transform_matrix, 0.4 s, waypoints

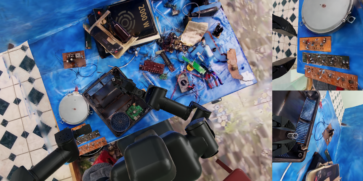R 463 -21 38, 74 46 -50, 53 -85 0, 25. L 290 375 111, 3 27 -96, -99 13 1, 59. Camera 245 -57 1401, 7 -4 -100, -49 -87 0
right matrix: 0.428 0.526 0.735 0.463 0.261 -0.851 0.456 -0.021 0.865 -0.004 -0.501 0.038; gripper: 0.025
left matrix: -0.123 -0.992 0.027 0.290 -0.953 0.126 0.275 0.375 -0.276 0.008 -0.961 0.111; gripper: 0.059

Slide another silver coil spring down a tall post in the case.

right matrix: 0.353 0.650 0.673 0.417 0.510 -0.737 0.444 -0.106 0.785 0.187 -0.591 0.092; gripper: 0.024
left gripper: 0.058
